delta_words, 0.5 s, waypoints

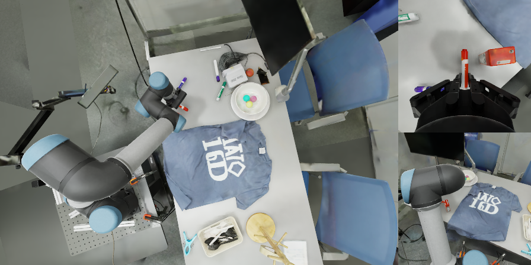R -130 1031 237, 14 98 -10, -56 -1 -83, 17. Camera 1084, 0 100 7, 100 0 0

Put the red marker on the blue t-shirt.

R right 11 up 63 away 22 ccw 1 close 17
